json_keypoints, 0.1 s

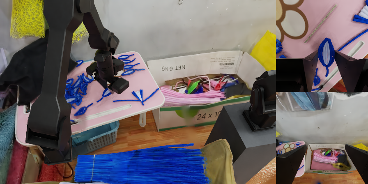R 353 -270 476, 77 1 -64, 2 -100 0, 86. L 330 139 41, 0 1 -100, -76 -65 0, 31. Camera -276 112 712, 64 -10 -76, -17 -99 -1
{"right": {"points": [261.0, -271.2, 553.2, 352.2, -216.7, 476.2, 354.0, -322.7, 476.3]}, "left": {"points": [330.7, 138.2, 160.6, 311.0, 122.1, 40.6, 349.6, 155.6, 40.6]}}

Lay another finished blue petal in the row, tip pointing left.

{"right": {"points": [260.8, -271.1, 553.2, 352.1, -216.8, 476.3, 353.9, -322.8, 476.5]}, "left": {"points": [331.1, 138.1, 178.0, 317.6, 127.3, 58.0, 344.0, 150.2, 58.0]}}
